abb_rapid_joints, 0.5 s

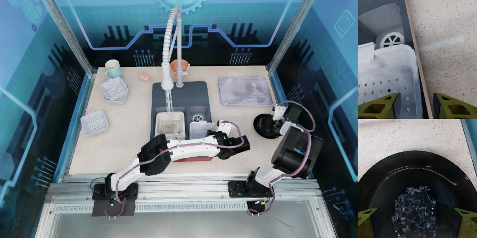R joints -32 88 40 -9 -12 -17, 317 -460 46, 57 -10 -82, -18 -98 0, 65. L joints -76 134 116 -58 -46 -55, 234 -154 102, 74 2 -67, -19 -95 -23, 32. Camera -166 13 940, 50 0 -86, -1 -100 -1
T_ROB_R: MoveAbsJ [-31.7,87.6,40.3,-9.2,-12.0,-17.1], vmax, fine, tool0;
T_ROB_R: g_MoveTo 64.9;
T_ROB_L: MoveAbsJ [-76.3,134.2,115.7,-58.1,-46.0,-54.6], vmax, fine, tool0;
T_ROB_L: g_MoveTo 32.2;

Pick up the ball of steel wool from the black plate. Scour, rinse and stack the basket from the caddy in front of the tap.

T_ROB_R: MoveAbsJ [-30.6,90.2,38.4,-5.4,-10.0,-15.2], vmax, fine, tool0;
T_ROB_R: g_MoveTo 63.7;
T_ROB_L: MoveAbsJ [-75.0,135.7,116.2,-56.7,-47.0,-53.2], vmax, fine, tool0;
T_ROB_L: g_MoveTo 31.9;
